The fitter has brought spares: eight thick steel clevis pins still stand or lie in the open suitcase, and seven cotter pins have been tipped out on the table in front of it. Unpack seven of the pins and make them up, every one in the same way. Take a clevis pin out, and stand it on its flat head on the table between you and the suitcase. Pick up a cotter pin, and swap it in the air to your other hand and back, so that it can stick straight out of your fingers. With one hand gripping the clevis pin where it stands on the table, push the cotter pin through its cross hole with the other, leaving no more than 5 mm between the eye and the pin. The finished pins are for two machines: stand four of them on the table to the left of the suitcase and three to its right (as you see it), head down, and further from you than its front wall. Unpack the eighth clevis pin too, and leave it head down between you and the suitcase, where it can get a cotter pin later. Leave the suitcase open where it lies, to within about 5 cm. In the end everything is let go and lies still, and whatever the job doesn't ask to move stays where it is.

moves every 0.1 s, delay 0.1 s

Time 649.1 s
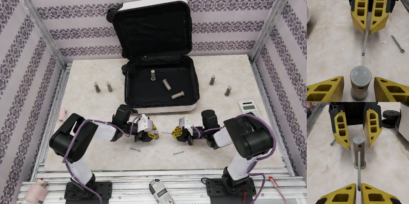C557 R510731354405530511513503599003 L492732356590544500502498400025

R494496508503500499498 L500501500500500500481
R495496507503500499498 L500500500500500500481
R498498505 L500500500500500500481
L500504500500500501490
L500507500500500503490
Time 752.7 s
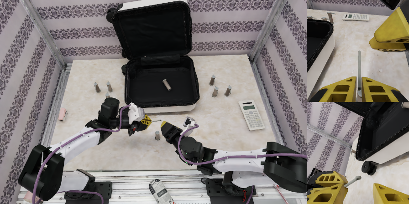C557 R503701353450517585556582516029 L488702356593534515517498401003

R501504498503483471500
R498499498504482473515
R496493500504481475515
R495491501504480477508
R494491501504479478500
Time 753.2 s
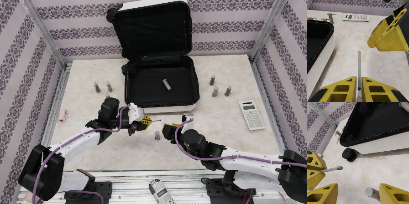C557 R506706354445534576576557530044 L488702356593534515517498401003

R494490500504477479500
R494489499504476480500
R494488499504475481500
R493489498504474482500
R493491498503473483500
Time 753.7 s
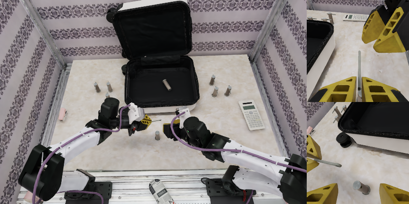C557 R506705355440548564580535549044 L488702356593534515517498401003

R494494498503473483500
R494493498503472485500
R494492498503470487500
R494491498502469490500
R494490498502468492500
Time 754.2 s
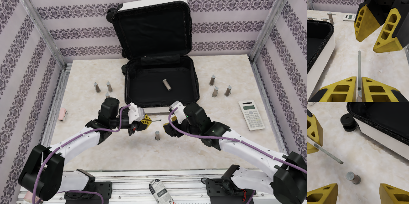C557 R506706357436561546568518571044 L488702356593534515517498401003

R493489496503467494500
R493489495503467496500
R494489494503466500500
R494489495503466502500
R495488495503467506500
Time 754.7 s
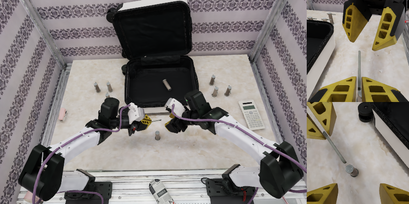C557 R506706358430567524541511590044 L488702356593534515517498401003

R494487494503467509500
R494485493504468513500
R494485494504469516500
R494484493505472520500
R494483494506474522500
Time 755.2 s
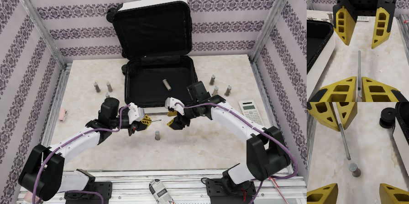C557 R505707359421562501508508599044 L488702356593534515517498401003

R493481494506478522500
R490480495505482521500
R487480495503487517500
R486480496501492513500
R485481499501495511500
